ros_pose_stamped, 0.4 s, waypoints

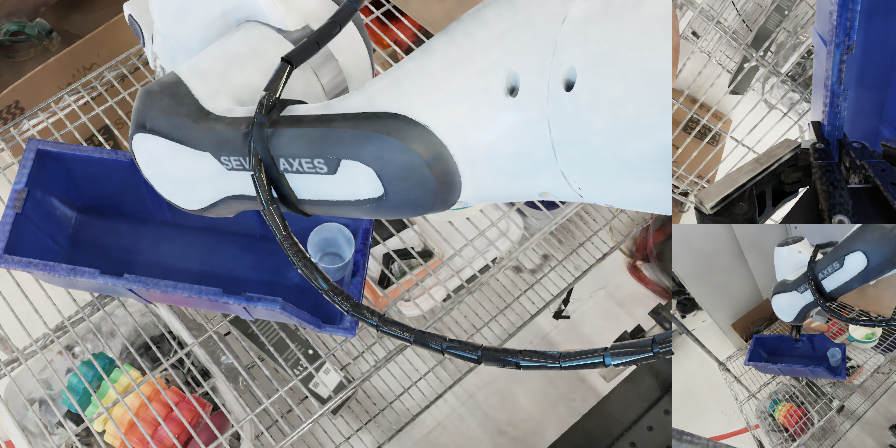R 750 192 141, 10 12 -99, -69 72 2, 9. Camera 340 332 864, 35 -26 -90, -60 -80 0
pose: {position: {x: 0.7501, y: 0.1922, z: 0.1407}, orientation: {x: -0.373, y: 0.925, z: 0.037, w: 0.066}}
gripper: {position: 0.0089}

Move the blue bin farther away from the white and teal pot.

pose: {position: {x: 0.7132, y: 0.3215, z: 0.1417}, orientation: {x: -0.514, y: 0.854, z: 0.040, w: 0.064}}
gripper: {position: 0.0003}
